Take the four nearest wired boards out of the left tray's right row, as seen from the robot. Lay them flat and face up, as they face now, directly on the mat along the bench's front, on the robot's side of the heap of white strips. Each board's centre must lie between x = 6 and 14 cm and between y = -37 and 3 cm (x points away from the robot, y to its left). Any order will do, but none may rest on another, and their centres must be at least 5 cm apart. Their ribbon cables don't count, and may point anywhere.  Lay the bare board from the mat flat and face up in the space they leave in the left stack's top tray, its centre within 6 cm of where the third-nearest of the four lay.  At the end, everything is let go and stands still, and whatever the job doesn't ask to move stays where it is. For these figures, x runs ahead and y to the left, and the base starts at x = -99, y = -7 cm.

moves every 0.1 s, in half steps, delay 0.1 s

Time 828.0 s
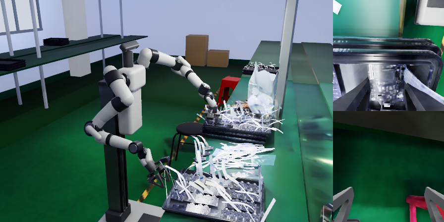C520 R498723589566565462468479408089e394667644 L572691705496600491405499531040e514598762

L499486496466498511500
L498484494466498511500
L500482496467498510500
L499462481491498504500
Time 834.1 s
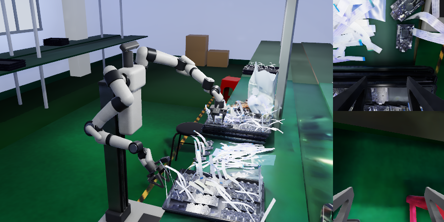C520 R498723589566565462468479408089e394667644 L577672677500600500406500534050e522594740

L498496501
L498496501
hold
hold
hold
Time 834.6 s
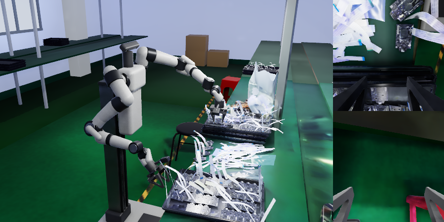C520 R498723589566565462468479408089e394667644 L577672677500600500406500534050e522594740

hold
hold
hold
hold
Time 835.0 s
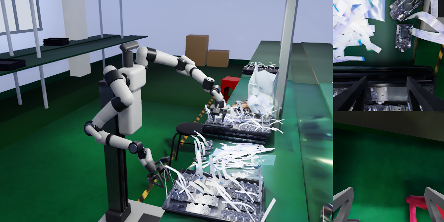C520 R498723589566565462468479408089e394667644 L577672677499600500406499534050e522594740

hold
hold
hold
hold
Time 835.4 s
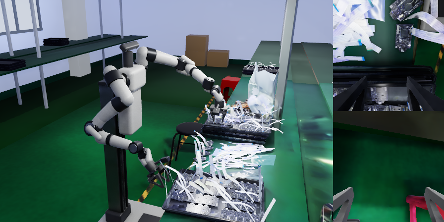C520 R498723589566565462468479408089e394667644 L577672677499600500406499534050e522594740

hold
hold
hold
hold
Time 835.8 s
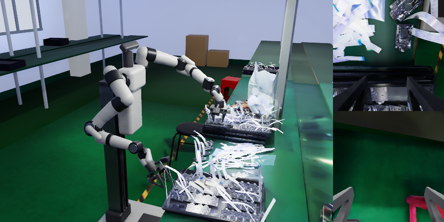C520 R498723589566565462468479408089e394667644 L577672677499600500406499534050e522594740

done
